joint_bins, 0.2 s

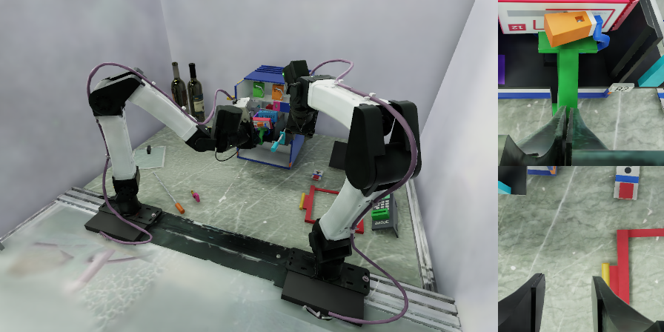R joints 36 73 68 -43 23 26, 296 -156 225, 73 5 -69, 3 -100 -4, 27. L joints -57 94 46 34 -42 -25, 331 -5 168, 96 -22 -19, -17 -95 26, 0. Camera -447 -266 627, 77 29 -58, 35 -94 0

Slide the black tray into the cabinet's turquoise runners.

128 128 128 128 128 128 76 128 128 128 128 128 128 0
